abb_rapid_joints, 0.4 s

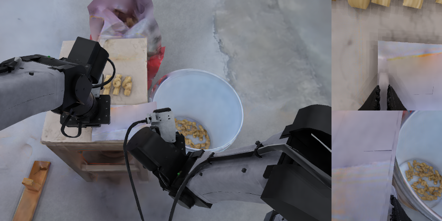R joints 48 99 26 19 29 34, 275 -48 -18, 71 5 -70, 8 -100 0, 9. L joints -23 102 61 -37 -5 -19, 325 106 19, 21 -1 -98, -7 -100 -1, 8. Camera 54 0 553, 46 -12 -88, -13 -99 7
T_ROB_R: MoveAbsJ [48.3,98.5,25.9,18.5,28.9,34.3], vmax, fine, tool0;
T_ROB_R: g_MoveTo 8.8;
T_ROB_L: MoveAbsJ [-22.9,102.2,61.0,-37.2,-4.6,-18.6], vmax, fine, tool0;
T_ROB_L: g_MoveTo 8.4;

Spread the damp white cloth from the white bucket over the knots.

T_ROB_R: g_MoveTo 21.4;
T_ROB_L: g_MoveTo 0.0;
